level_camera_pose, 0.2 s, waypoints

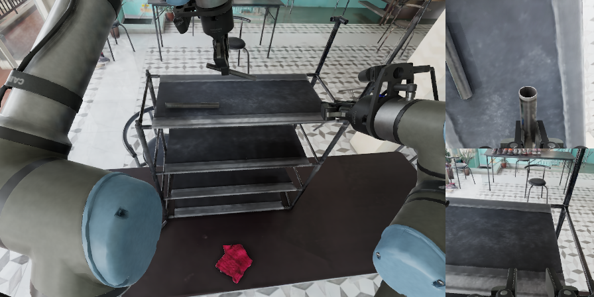R 289 325 441, -12 49 86, 98 -6 17, 32. L 26 317 575, 20 97 13, 6 -15 99, 14. Camera 945, 4 75 66, 100 -6 0
R572581360488549586598494517032 L506579394520597513506485599014

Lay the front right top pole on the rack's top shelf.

R576580358494548588599495510032 L510581393527596511500489599000
